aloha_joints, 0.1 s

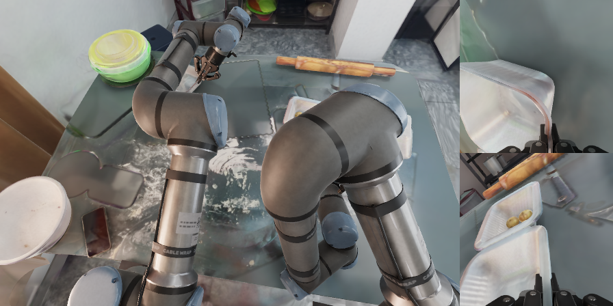R joints -46 -140 -152 80 58 53, 497 -185 45, 88 11 -46, -16 -85 -50, 10. L joints -90 -157 -30 -100 125 7, 813 301 52, -24 57 -79, -29 -82 -50, 6. Camera 65 -25 781, 49 15 -86, 19 -98 -6
[-1.566, -2.748, -0.523, -1.742, 2.180, 0.128, 0.07, -0.796, -2.452, -2.653, 1.389, 1.008, 0.924, 0.12]

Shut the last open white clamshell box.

[-1.566, -2.748, -0.523, -1.742, 2.180, 0.128, 0.01, -0.865, -2.165, -2.667, 0.995, 1.132, 0.983, 0.00]
